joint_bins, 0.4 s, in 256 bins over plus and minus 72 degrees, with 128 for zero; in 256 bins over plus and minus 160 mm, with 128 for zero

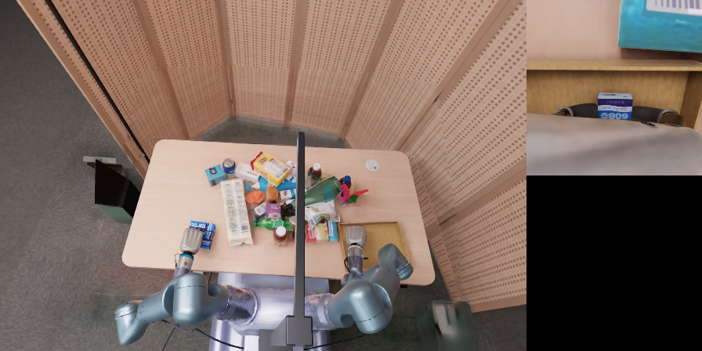R joints 35 -102 -11 -79 -33 82 -40, 349 -350 16, 0 0 -100, 99 13 0, 32, tips -26 94 111, -45 126 133, -46 75 91, -54 66 72, -70 68 55. L joints 12 -97 -21 -78 101 56 42, 280 352 48, 21 -2 -98, 97 -11 21, 50, tips -3 88 124, 12 133 140, 18 75 88, 38 80 89, 57 85 83. Camera -96 35 1308, 51 3 -86, 7 -100 1

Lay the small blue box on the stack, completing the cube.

130 136 128 115 127 132 126 31 128 128 128 128 128 128 128 128 128 128 128 128 128 128 128 130 156 116 81 96 107 146 149 128 128 128 128 128 128 128 128 128 128 128 128 128 128 128
